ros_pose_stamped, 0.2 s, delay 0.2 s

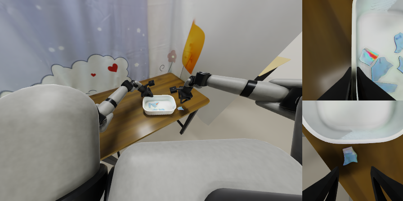R 497 -174 94, 2 13 -99, 100 -2 2, 46. L 585 40 65, 1 -70 -71, -100 -1 0, 7. Base. Camera 66 56 549, 69 -1 -72, -3 -100 -1
right_pose: {position: {x: 0.4968, y: -0.1738, z: 0.0937}, orientation: {x: -0.713, y: -0.699, z: -0.052, w: 0.037}}
right_gripper: {position: 0.0459}
left_pose: {position: {x: 0.5850, y: 0.0397, z: 0.0648}, orientation: {x: 0.656, y: -0.651, z: 0.271, w: 0.269}}
left_gripper: {position: 0.0075}
base: {forward: 0.0000, left: 0.0000, turn_left: 0.000}

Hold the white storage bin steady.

right_pose: {position: {x: 0.4881, y: -0.1230, z: 0.0928}, orientation: {x: -0.714, y: -0.699, z: -0.035, w: 0.024}}
right_gripper: {position: 0.0406}
left_pose: {position: {x: 0.5866, y: 0.0420, z: 0.0656}, orientation: {x: 0.654, y: -0.654, z: 0.270, w: 0.269}}
left_gripper: {position: 0.0029}
